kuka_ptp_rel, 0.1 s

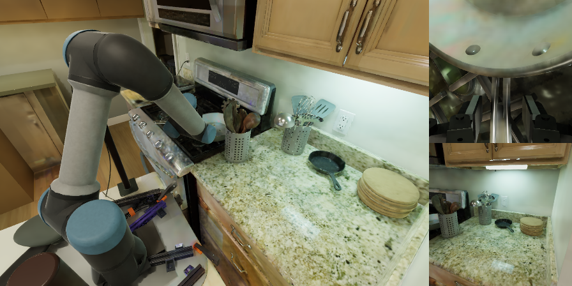R joints -157 -58 111 -171 -63 66, 500 483 81, 20 58 -79, -52 -62 -59, 33. Camera 72 -381 664, 47 65 -59, 81 -59 0

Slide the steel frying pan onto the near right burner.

PTP_REL {A1 0.06, A2 -0.03, A3 -0.09, A4 0.20, A5 -0.18, A6 -0.17}
GRIP(0.0)
